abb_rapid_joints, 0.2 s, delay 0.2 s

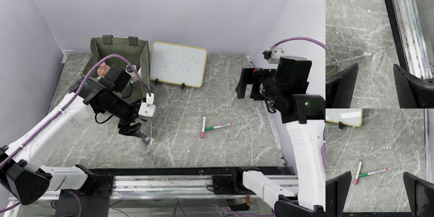R joints 1 59 76 -52 0 0, 280 -301 319, 82 2 -57, 2 -100 0, 88. L joints -33 75 75 -68 44 61, 162 80 238, -17 -72 -67, -97 24 -1, 61. Camera -126 34 852, 51 -4 -86, -1 -100 4
T_ROB_R: MoveAbsJ [0.9,59.3,76.4,-52.4,-0.4,-0.1], vmax, fine, tool0;
T_ROB_R: g_MoveTo 88.2;
T_ROB_L: MoveAbsJ [-33.3,75.3,75.0,-68.3,43.8,61.1], vmax, fine, tool0;
T_ROB_L: g_MoveTo 60.9;

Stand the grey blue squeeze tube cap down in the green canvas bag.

T_ROB_R: g_MoveTo 87.8;
T_ROB_L: MoveAbsJ [-33.6,75.0,72.2,-66.0,43.4,60.5], vmax, fine, tool0;
T_ROB_L: g_MoveTo 61.2;
